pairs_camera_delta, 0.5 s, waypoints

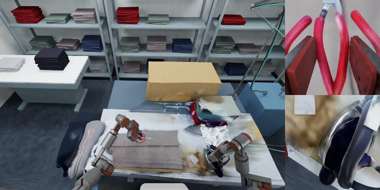R 513 428 1094, -1 48 87, 79 -54 30, 84. L -15 359 1278, 53 63 57, -10 71 -69, 28. Camera 1291, -1 -69 -72

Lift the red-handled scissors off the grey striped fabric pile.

L: position x=+62 y=+10 z=-44 rotation rx=+0.8 ry=+13.2 rz=+15.3 grip=-28
